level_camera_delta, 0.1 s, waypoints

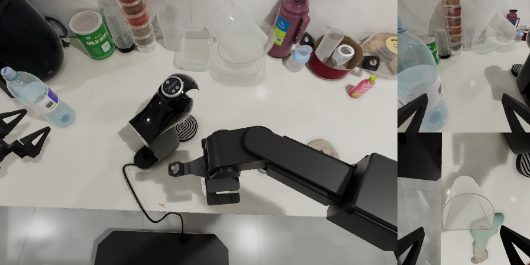R 33 542 118, -1 100 0, -9 0 100, 99. L -480 566 279, 55 19 81, 83 0 -56, 98. Camera 761, -2 92 39, 100 2 0

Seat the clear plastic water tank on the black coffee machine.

R500500503500500500500 L495502503499500501502
